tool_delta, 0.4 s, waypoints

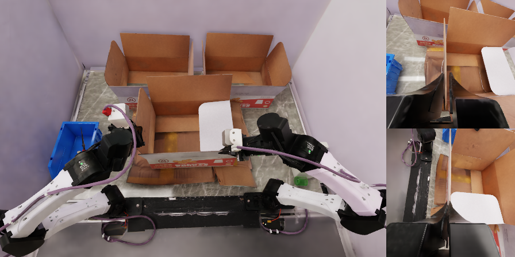R 112 654 298, -88 47 8, -5 -27 96, 2. L -166 661 386, 9 30 95, 97 -23 -2, 12. Camera 943, 3 86 50, 100 -4 0

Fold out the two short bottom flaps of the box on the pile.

R500500500500500500498 L496494503504500501488
